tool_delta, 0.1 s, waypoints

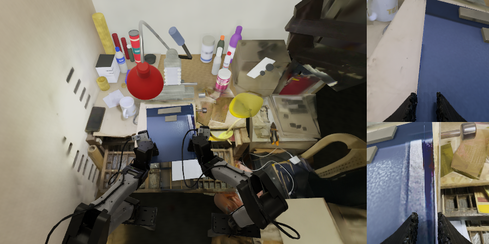R 77 840 454, -15 48 86, 97 22 4, 20. L -154 837 424, -4 49 87, 97 -20 16, 21. Camera 854, 2 84 54, 100 -2 0

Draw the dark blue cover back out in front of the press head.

R473489489505488496501 L474506493495488501499
